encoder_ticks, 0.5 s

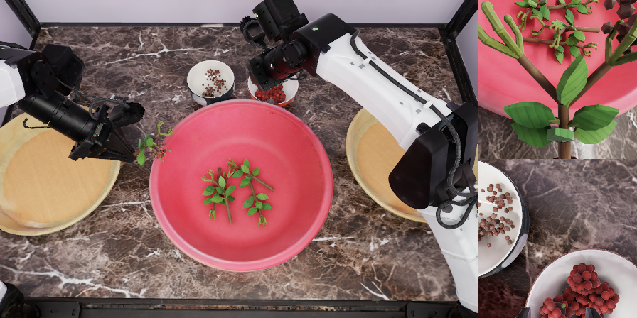R joints 39 146 142 -54 2 2, 499 -38 99, 44 29 -85, 55 -83 0, 38. L joints -12 106 79 -68 45 75, 290 219 115, -23 -68 -70, -96 1 30, 6. Camera -2 2 706, 44 1 -90, 1 -100 -1
2496,3714,3669,1430,2074,2075,38,1917,3260,2947,1274,2558,2900,6

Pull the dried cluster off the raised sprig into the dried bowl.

2648,3374,3237,1643,2018,2021,44,1910,3259,2946,1283,2559,2893,0
